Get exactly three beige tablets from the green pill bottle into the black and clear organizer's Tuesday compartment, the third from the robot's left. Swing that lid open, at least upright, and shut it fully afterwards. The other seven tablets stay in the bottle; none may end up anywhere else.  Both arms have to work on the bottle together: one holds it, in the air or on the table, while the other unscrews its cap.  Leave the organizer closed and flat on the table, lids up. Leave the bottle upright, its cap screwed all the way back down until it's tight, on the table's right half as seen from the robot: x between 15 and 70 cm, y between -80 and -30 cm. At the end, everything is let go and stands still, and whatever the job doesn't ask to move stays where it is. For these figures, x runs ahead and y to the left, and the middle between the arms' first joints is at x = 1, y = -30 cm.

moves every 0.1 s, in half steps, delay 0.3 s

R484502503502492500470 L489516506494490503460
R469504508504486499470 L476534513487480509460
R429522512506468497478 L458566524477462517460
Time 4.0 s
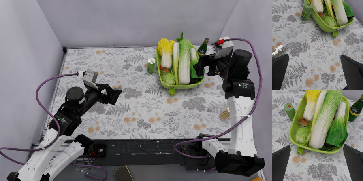C559 R574654380473535590596501529092 L468664353555518581581467452093

R392532519509452496500 L442596536468448523460
R364542522509438496500 L431616544460438526460
R354544524512434498500 L424624547457430529466
R352542524514432497500 L422622548459428528486
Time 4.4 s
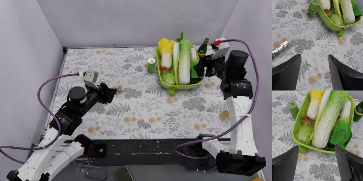C559 R569657380467537587594501535063 L465669354547525584586469461042

R349542521514432499500 L419620546461428530500
R349540519514430499500 L422614548463428528500
R348542517514430499500 L422610548466430527500
R348544515513428502500 L429602546476440521500
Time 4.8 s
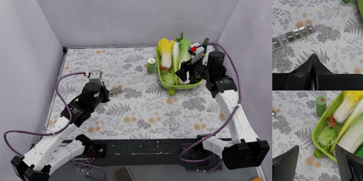C559 R547669383442539571578502563063 L457688362516550585597478494000

R347546511513428502500 L441584544487450515500
R349538511511428504500 L459558530498468509500
R347526511513426506500 L470548516501480506500
R347518509514426508500 L477522508505486503500
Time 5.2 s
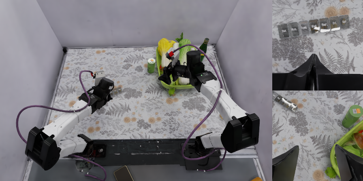C559 R525683385423543547553503585063 L448709367484569571597497525000

R350524504512426508500 L483502509506488501500
R355536495505426505500 L486492513508490500500
R361546486496426503500 L484492511506490501500
R365546485494426503500 L483492509507490503500
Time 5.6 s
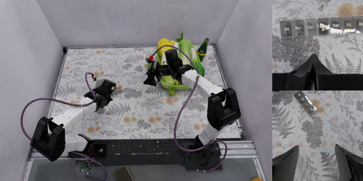C559 R503694388413545518523505597063 L446718368477571566595502531000

R368548483494428503500 L483494507505492503500
R381546484499440506500 L487494507505492503500
R393544484502452508500 L491496504
R422544474500468508500 L494498503
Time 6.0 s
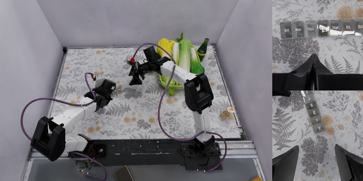C559 R479704392412546489490504599063 L445717369476570567594501533000

R438538475500480510500
R465528468497488507500
R474518472495490507500
R483510477495492505500
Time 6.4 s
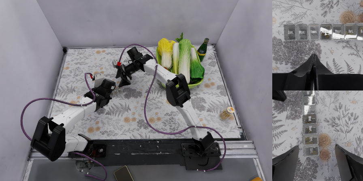C559 R463715393415545473470501595063 L444717370473569568593501536000

R488500482495494505500
R491500483495494505500
R490500481493494503500
R490498481493494503500
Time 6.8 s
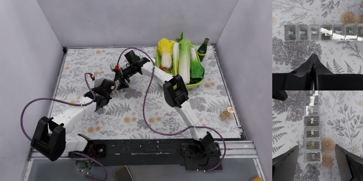C559 R460718391415545471467500595063 L444717370473568568593501536000

R491496483493494505500
R491496483494494503500
R493498487494496503500
R497500493
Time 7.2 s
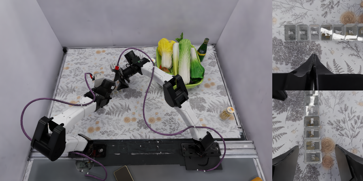C559 R460718391416545470467500594063 L444717370473568568593502536000

hold
R500496502
R501498504
R501498504
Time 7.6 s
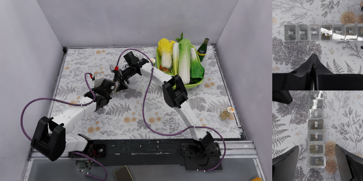C559 R459718389416543467465502594063 L444717370473568568593502536000

R501498504
R501498504
R501498504
R501498504
R501498504
R501498504
R494502503504500501500 L503504506502502498500
R489506504 L506508511506502497500
R477522498505500503500 L503526514506502497500
R468540492 L501544514506502497500
R464550482 L496554513
R467564476500498498500 L496554513502502498500
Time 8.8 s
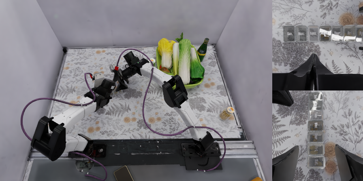C559 R458719389415542468465501594063 L444718371473567569593500536000

R476566480 L499544516
R486562489 L499536516502504500500
R495554495499502494500 L501528514
R498546498499502494500 L500524510
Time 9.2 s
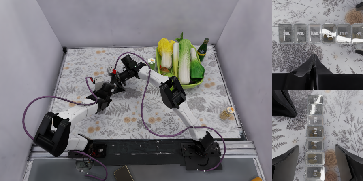C559 R453724386415540466463500593063 L442727371472568568593500538000

R498536498501502494500 L499518506500504500500
R499530496501502494500 L498514502
R498516498 L500508502
R497512496 L500504500
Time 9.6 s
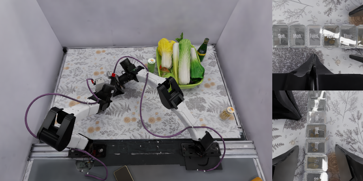C559 R452729386415540465462501593063 L442731373473568568593500537000

R497512496 L500504500
R499512496 L500504498
R500512498 L500504498
R500512498 L500504498
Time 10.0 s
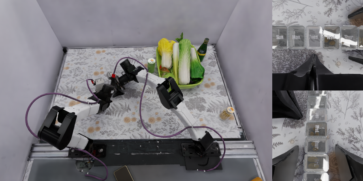C559 R452731386415540465462502593063 L442732373473568568593500537000

R499512496501502496460 L500504498
R501510496499502496460
R502508498500502498460
R504506499497502496461
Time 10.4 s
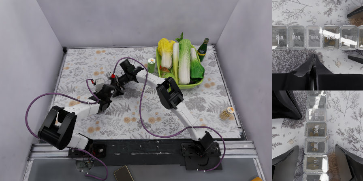C559 R452731386416541466463501593057 L442732373473568568593500537000

R506506497499500496461
R506506497499500496461
R506506497
R506506497
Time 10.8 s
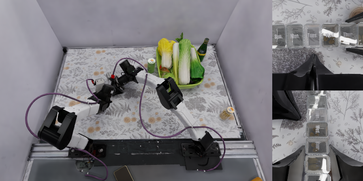C559 R451732386415541466463500593040 L442733373474568568593500536000

R506506497
R506506497
R506506497
R506506497
R506506497
R504506497
R504504497
R504504497
R504504499
R502504500
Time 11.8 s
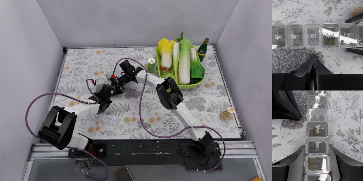C559 R451732385415541466463500593040 L442733373474568568593500536000

R502504500
R502504500
R502504500
R502504500
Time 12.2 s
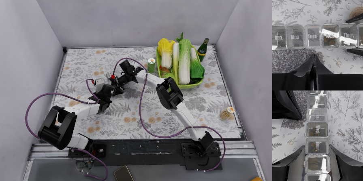C559 R451732385416541466463500593040 L442733373474569568593500536000

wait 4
L499500504
L498500509
L495500517
L494498523
L497496525
L499490527
L504486522504504499500
L507486517
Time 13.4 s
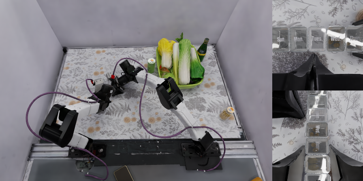C559 R451732385416541466463500593040 L439735373472570566593502538000

L507484515
L505482515502502500500
L505476513
L506470511
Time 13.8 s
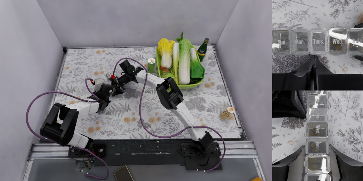C559 R451732385416541466463500593040 L439735374472570566593502537000

L505462513
L507456517
L508452521506504497500
L508450523507504497500
L508456521509502496500
L508458521510502498500
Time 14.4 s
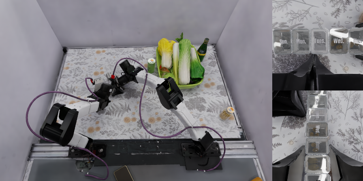C559 R451732385416541466463500593040 L439734374471571564593504537000

L508462521510502498500
L508462521510502498500
L508462521510502498500
L508462521510502498500
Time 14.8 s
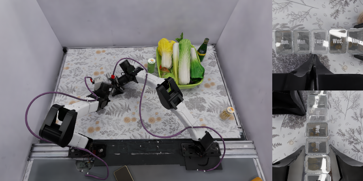C559 R451732385416541466463500593040 L439733374472571564593503537000

L508464521510502498500
L508474519508502498500
L505486513
hold
L500506498
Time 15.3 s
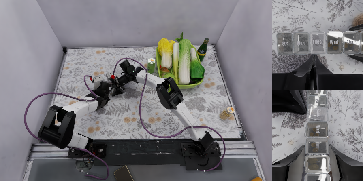C559 R451732385416541466463500593040 L439730375473570566593502536000

L500506498
L500506498
L499506496
L499506496
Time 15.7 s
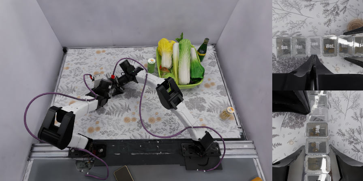C559 R451732385416541466463500593040 L440728377473569568593501536000

L499506496
L499506496
L499506496
L499506496
L498504498
L496500501
L492492514
L488484525
L484480542498502500500
L484476554
L484488556500504498500
L486496554
L490502543
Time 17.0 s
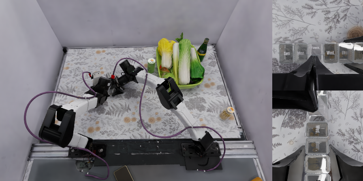C559 R451732385416541466463500593040 L438726381472568568593501537000

L493500536
L501494528501504496500
L504490522
L505490515
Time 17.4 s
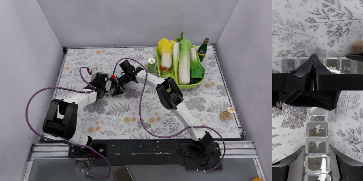C559 R451732385416541466463500593040 L434727387471569566593503537000

L504492509
L504492497499500496500
L506488489498500498500
R502502498498500498531 L511476473
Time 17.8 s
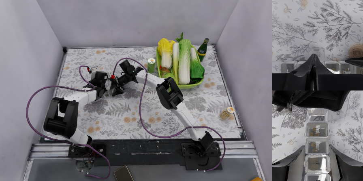C559 R451732385416542466463500593040 L434727388472569567593502537000

R502504498498500498531 L517464460
R503494495495500497530 L519456464
R494474501 L519460470503500495500
R503450504500500502500 L508480478
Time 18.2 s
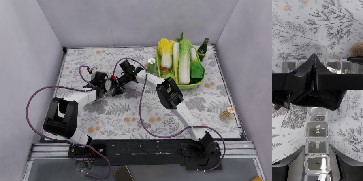C559 R452732385416543465463502593053 L434727387472570566593503536000

R513426504500498502500 L503490483
R545396520 L501488482496498499500
R566368538506498509500 L497482476
R579340560508508519500 L495456476
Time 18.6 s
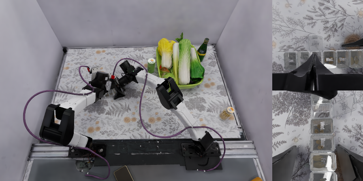C559 R454733383418545464463508593070 L437722384473569567594502535000

R579314581512518530500 L494430479504500497500
R566296567505534538500 L519416502515508495500
R549292542496546542500 L544414526525516493500
R538310509481558538500 L585434551533530492540
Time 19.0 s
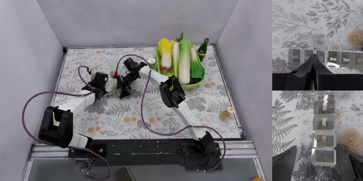C559 R466731385422550463469520593070 L436720381473570566594503535000

R531322502472568536500 L618448571539540492540
R533340500467572531500 L640458583543548492540
R539350503463578528500 L649470585543552492540
R551356509462582524500 L648476583544554494538
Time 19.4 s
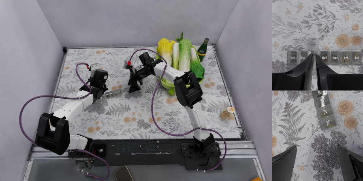C559 R482719385414547478497538592070 L441710384479563575596498529022

R556360505461582522500 L650474579544556494524
R555364502463582519500 L649474575544556494500
R557370497463582517500 L652472572544558494500
R562380494460582514500 L654466572545558491500
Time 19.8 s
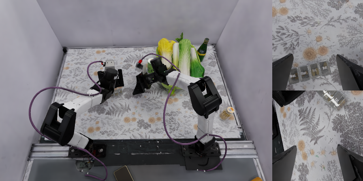C559 R493713376412548498534564568070 L461709396499549587600493505078

R567390487457584510500 L659456575549560489500
R572398482453584509500 L657450574549558489500
R575406475452584507500 L654454568547558489500
R576410471450584506500 L635458555539552492500
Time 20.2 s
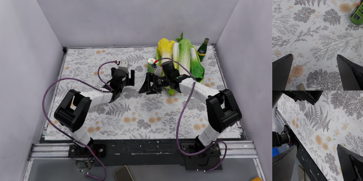C559 R505705370419556519559576527070 L480714405521538590598495480079

R579416466450584506500 L619464544533546494500
R570406474459578510500 L589466528525536493500
R561386488472572516500 L569470519519528494500
R532390510495550517500 L548474507513520495500
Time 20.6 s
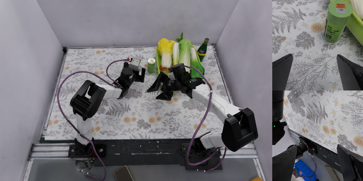C559 R518698361435569531565572476070 L499715416542524588591497458079

R509398525512530518500 L537474501511516496500
R491420528520512519500 L530476498509512496500
R486426531524504518500 L528476497507512495500
R481422536530500519500 L526478497507510495500
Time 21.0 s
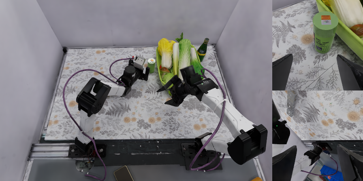C559 R528692355449579533553559440070 L505714420550518585586499450079

R479420539532498520500 L526480497507510495500
R479424539532498518500 L522482498506508497500
R482440534528498517500 L516488499504506497500
R485456525523498514500 L506494501
